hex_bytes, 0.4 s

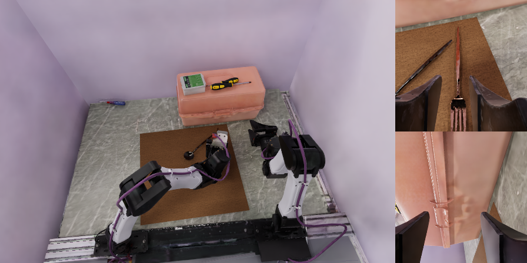R 242 849 578, -9 12 99, 5 99 -12, 61. L 68 847 478, 13 27 95, 99 1 -14, 34. Camera 946, -2 84 55, 100 2 0

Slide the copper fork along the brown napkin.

7F08028108087F882F4957FC8258087E081280E9DA
